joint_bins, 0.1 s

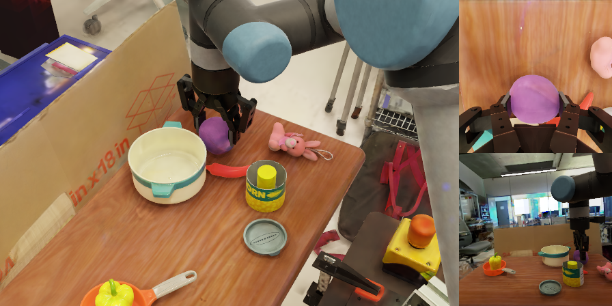R joints -211 -55 95 -130 -90 56, 618 -220 41, 0 0 -100, -100 -5 0, 54. Camera 205 379 730, 38 -59 -72, -84 -54 0

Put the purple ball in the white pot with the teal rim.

128 126 127 131 128 128 41
